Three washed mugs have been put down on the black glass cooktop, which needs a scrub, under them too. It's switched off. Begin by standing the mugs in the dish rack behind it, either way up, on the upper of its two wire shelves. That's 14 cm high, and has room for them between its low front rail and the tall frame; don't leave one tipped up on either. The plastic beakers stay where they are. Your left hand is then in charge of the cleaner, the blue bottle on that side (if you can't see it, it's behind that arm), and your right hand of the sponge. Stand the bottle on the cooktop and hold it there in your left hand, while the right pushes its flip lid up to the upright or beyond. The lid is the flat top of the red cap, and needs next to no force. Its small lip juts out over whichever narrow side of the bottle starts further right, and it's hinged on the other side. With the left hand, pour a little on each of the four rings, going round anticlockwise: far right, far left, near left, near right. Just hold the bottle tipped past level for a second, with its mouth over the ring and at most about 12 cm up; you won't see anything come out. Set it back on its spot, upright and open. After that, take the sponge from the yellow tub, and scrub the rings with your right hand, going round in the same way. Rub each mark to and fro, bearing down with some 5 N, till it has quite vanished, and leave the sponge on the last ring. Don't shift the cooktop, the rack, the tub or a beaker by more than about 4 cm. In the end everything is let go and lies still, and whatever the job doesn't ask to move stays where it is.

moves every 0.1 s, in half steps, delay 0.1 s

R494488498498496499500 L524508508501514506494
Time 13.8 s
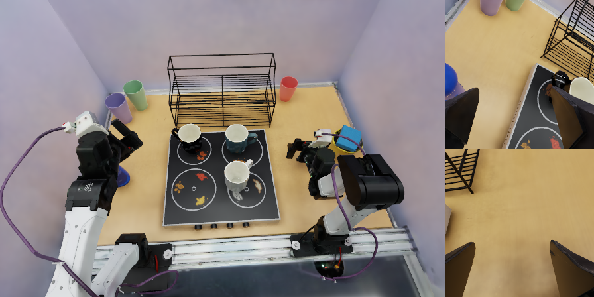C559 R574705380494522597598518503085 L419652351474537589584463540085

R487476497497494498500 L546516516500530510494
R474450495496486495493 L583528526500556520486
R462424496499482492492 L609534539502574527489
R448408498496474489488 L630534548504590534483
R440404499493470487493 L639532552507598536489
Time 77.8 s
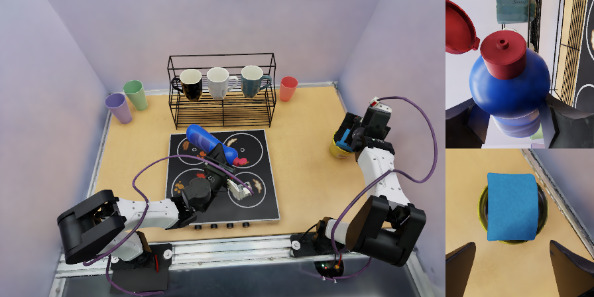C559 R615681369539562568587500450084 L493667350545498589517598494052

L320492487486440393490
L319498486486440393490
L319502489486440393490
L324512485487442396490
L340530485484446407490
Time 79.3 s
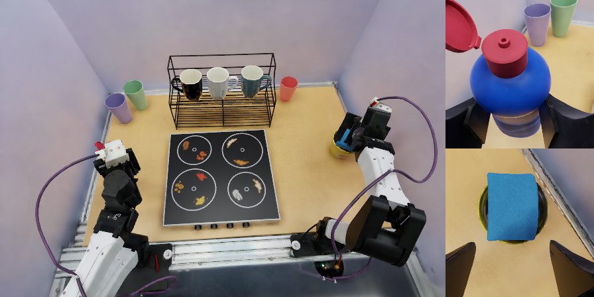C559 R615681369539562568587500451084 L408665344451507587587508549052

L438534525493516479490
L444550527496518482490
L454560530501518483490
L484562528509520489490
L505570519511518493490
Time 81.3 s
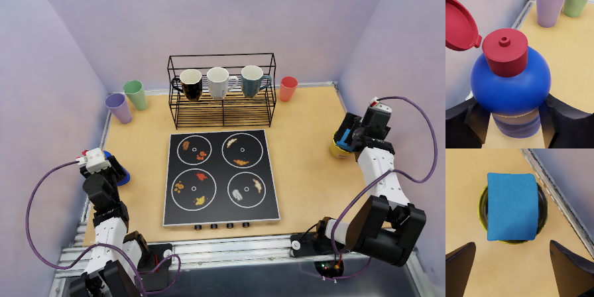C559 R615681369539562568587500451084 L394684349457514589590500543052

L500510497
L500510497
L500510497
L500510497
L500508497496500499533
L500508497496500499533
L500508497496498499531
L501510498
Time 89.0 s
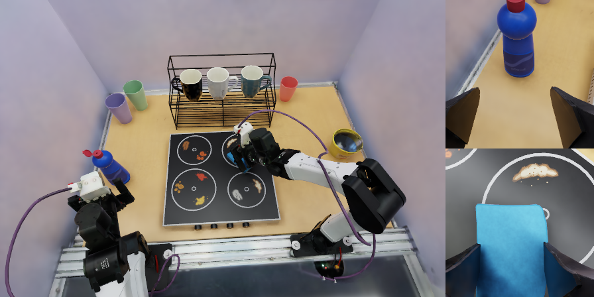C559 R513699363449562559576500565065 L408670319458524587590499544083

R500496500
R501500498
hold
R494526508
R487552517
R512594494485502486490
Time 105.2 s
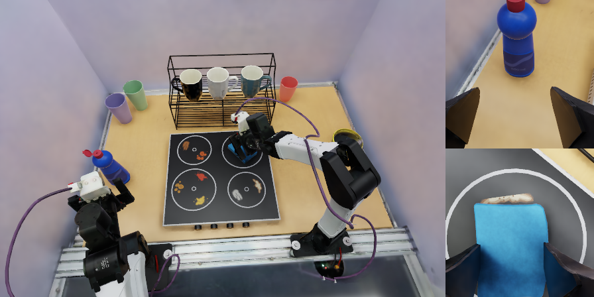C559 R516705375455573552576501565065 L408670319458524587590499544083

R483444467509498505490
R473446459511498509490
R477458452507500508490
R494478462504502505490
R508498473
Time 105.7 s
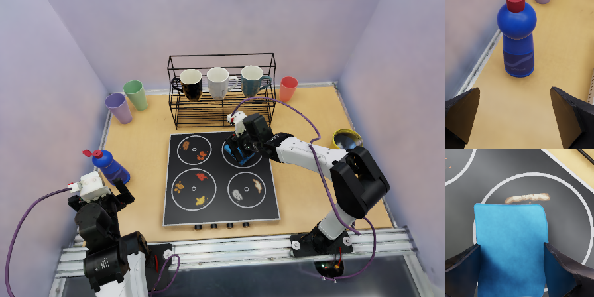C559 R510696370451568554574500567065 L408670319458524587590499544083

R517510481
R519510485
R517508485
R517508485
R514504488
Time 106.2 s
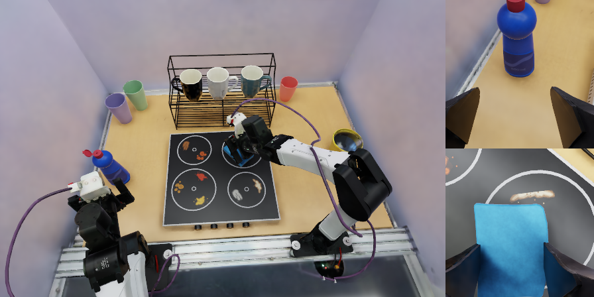C559 R512698367453570554575500566065 L408670319458524587590499544083

R506496495
R502492501
R500496503
hold
hold
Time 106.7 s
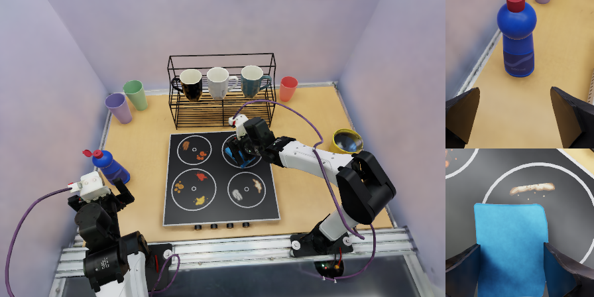C559 R512697367452569554575501566065 L408670319458524587590499544083

hold
R490502523
R480502542498500499490
R466510570
R456516593
R466530573
R479542544
R506576492485494486490
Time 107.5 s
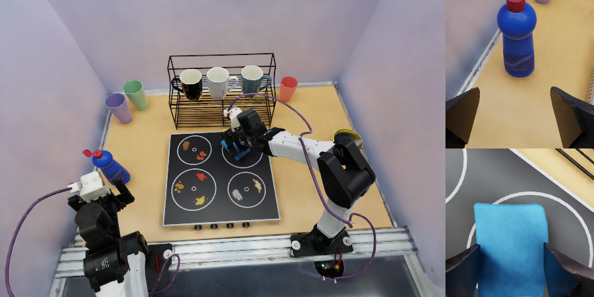C559 R508702378455571555578501563065 L408670319458524587590499544083

R527606458473494476490
R518596471474494478490
R505578491481494483490
R493566509485494486490
R479556527489494489490
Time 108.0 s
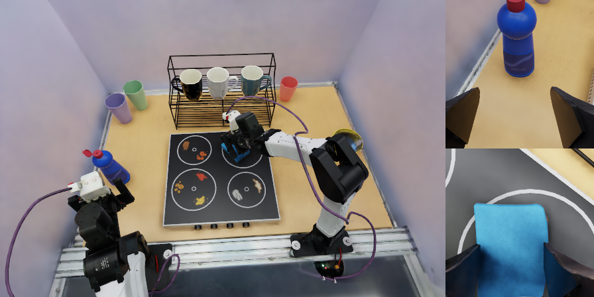C559 R508706378457573552577501563065 L408670319458524587590499544083

R468552538493494492490
R459552549496494495490
R459554549498494496490
R460556548498494496490
R505578496484494485490
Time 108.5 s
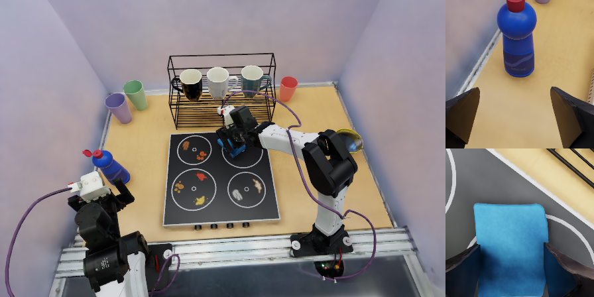C559 R503706384458575551578501563065 L408670319458524587590499544083

R544596450472494478490
R566602427468494476490
R587606408465494473490
R594602398464496472490
R604602386459496468490
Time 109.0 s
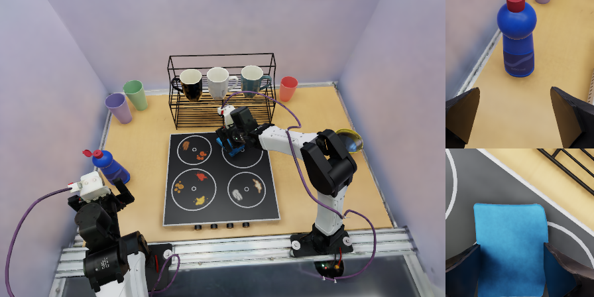C559 R504705384453570554577501564065 L408670319458524587590499544083

R568588421466496471490
R529574462476496479490
R506568489479496481490
R493560509484496485490
R484554521485496486490
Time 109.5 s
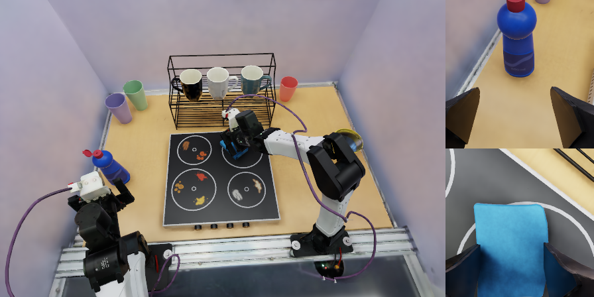C559 R507706381455572553577501564065 L408670319458524587590499544083

R474550533492496491490
R469552540493496492490
R466554544496496495490
R506576499484496485490
R547598453473496476490
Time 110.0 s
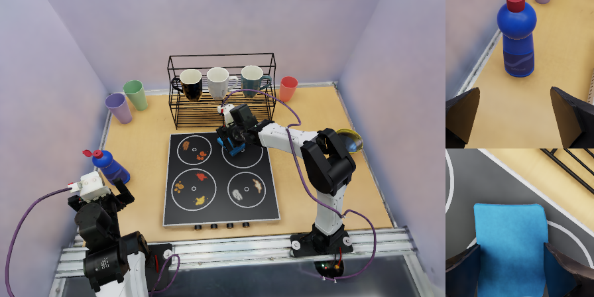C559 R503706385456574551577502564065 L408670319458524587590499544083

R572600427470496474490
R589606407465496470490
R598602396462496471490
R608602386457498467490
R572588424465498473490
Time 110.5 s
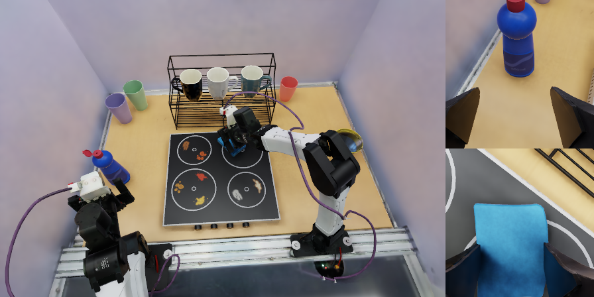C559 R506705383453569555576501564065 L408670319458524587590499544083

R531574463474496478490
R506568489479496481490
R493558509484496485490
R484554521487496487490
R474550533492496491490
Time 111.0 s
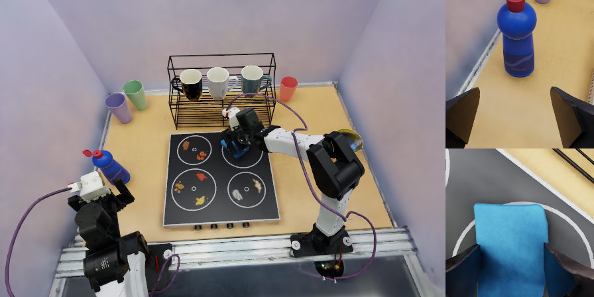C559 R507706382455573552577502564065 L408670319458524587590499544083

R469552540493496492490
R466554544495496494490
R507576501484496485490
R550598452473498476490
R573600425470498474490
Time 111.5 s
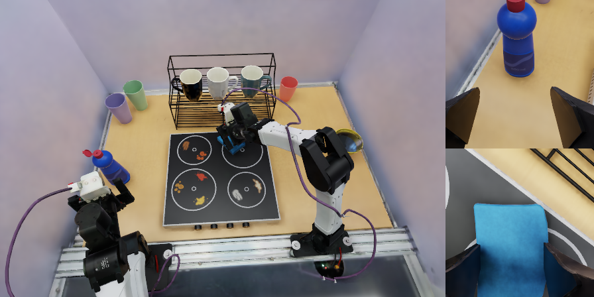C559 R504706387456574551577502564065 L408670319458524587590499544083

R591606406465498470490
R599602395462498468490
R609602385456498466490
R589582402460498469490
R563560422467496474490
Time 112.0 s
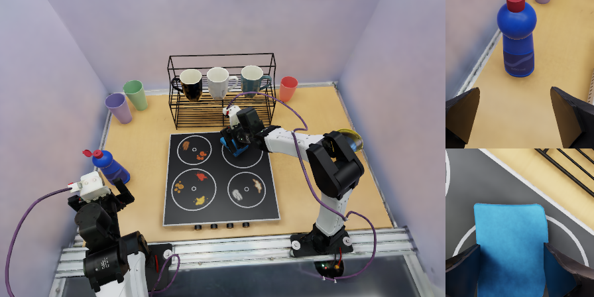C559 R509705382454570554577501564065 L408670319458524587590499544083

R526516454481496483490
R497470478496496495490
R455456457501490498490
R415446439506484502490
R373450409506478505490
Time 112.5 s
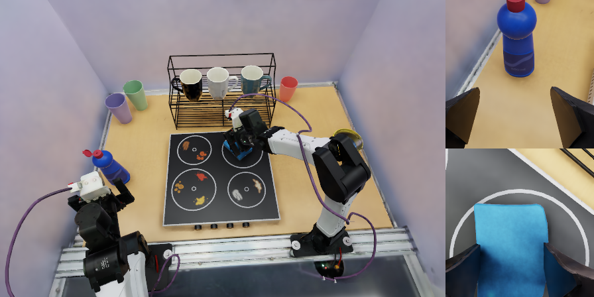C559 R507704377455572552575500566065 L408670319458524587590499544083

R358456393505476506490
R372464401504480505490
R389468411502486504490
R414474438502492501490
R431482455500494500490
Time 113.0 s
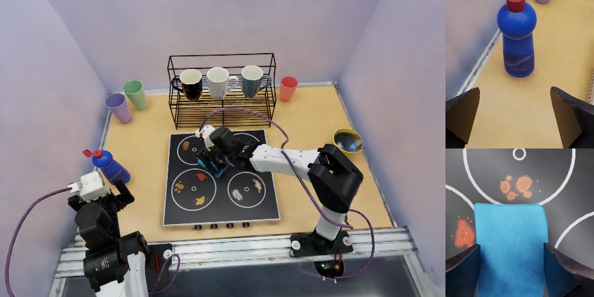C559 R482698355443569545562501578065 L408670319458524587590499544083

R460496479
R482510494
R495514504496504495490
R495510504498502496490
R492508504
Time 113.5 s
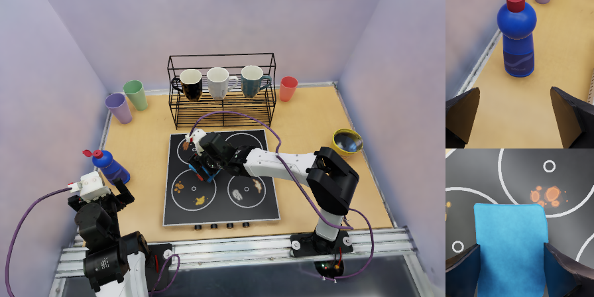C559 R478697352442569544562501579065 L408670319458524587590499544083

R492508504
R492506504
R494502501
hold
hold
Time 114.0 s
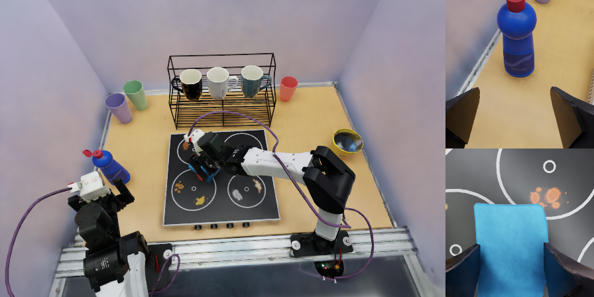C559 R478698352444570544562500579065 L408670319458524587590499544083

hold
hold
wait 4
R480498525
R460496548
R429498585
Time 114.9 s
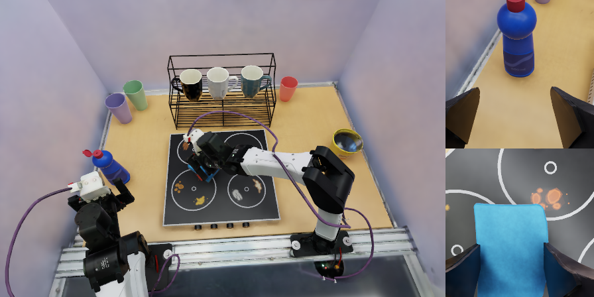C559 R474697354443569544562501579065 L408670319458524587590499544083

R419506604
R424512611
R434516605498498493490
R448516584497494490490
R452514569495492491490
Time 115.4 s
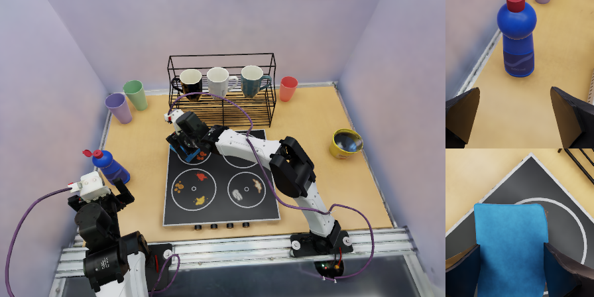C559 R455695376442566548564501577065 L408670319458524587590499544083

R468522551495492491490
R480530542493494489490
R499554524493494487490
R507572513494494488490
R541630483481494473490
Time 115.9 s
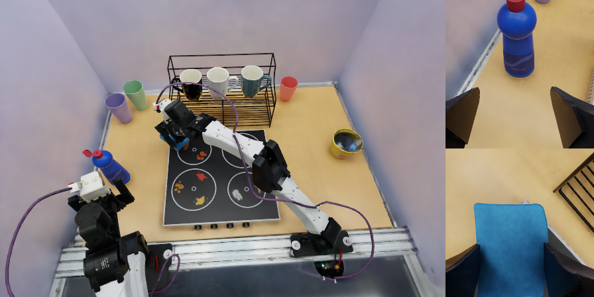C559 R447698385442567547564501577065 L408670319458524587590499544083

R565676462469494458490
R584660451469494458490
R598632442471494462490
R618622429469494461490
R638626417464494455490
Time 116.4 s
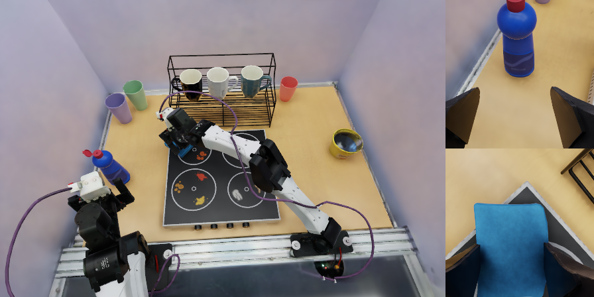C559 R451706382443569546563500578065 L408670319458524587590499544083

R648628410462496451490
R652630408461496449490
R607616441471498460490
R558600477478498470490
R531592499481498475490
